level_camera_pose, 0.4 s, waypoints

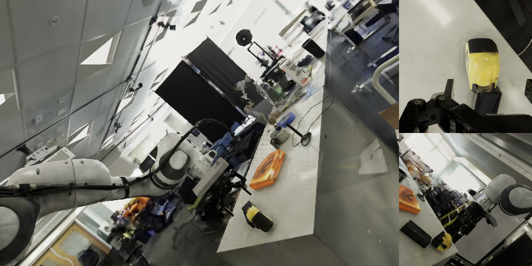R -154 325 713, 0 100 -3, -99 0 -13, 87. Camera 442, -9 8 99, 66 75 0
R462581428500600497401500487087

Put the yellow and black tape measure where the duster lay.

R462595427500600500401500487088
